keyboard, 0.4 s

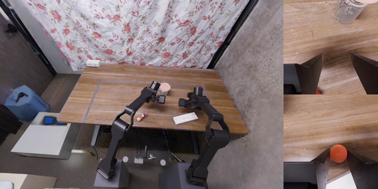R 398 793 522, 8 87 48, 99 0 -16, 22. L 116 759 542, 27 85 44, 95 -17 -26, 48. Camera 856, 2 79 62, 100 -3 0

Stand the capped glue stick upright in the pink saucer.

R> f1 x22 L> a18 f7 s22 k13 q28 l9 x1
